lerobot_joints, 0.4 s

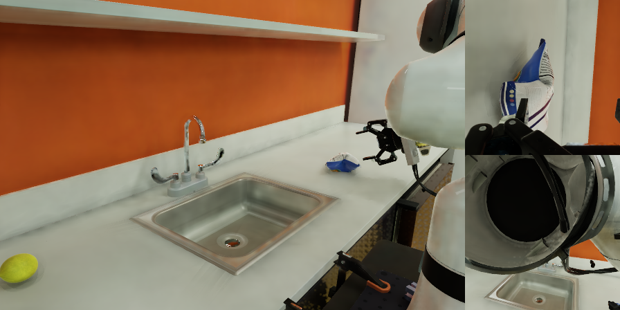R joints -78 57 3 -77 75 110 -41, 402 -651 217, 92 16 -36, 36 3 93, 88. Camera -19 498 526, 63 -72 -29, -75 -66 0
{"j1.pos": -77.7, "j2.pos": 56.9, "j3.pos": 3.4, "j4.pos": -76.8, "j5.pos": 75.4, "j6.pos": 109.6, "j7.pos": -40.9, "grip.pos": 100}

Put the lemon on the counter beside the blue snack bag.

{"j1.pos": -77.7, "j2.pos": 56.7, "j3.pos": 3.7, "j4.pos": -77.1, "j5.pos": 75.6, "j6.pos": 109.7, "j7.pos": -41.2, "grip.pos": 100}
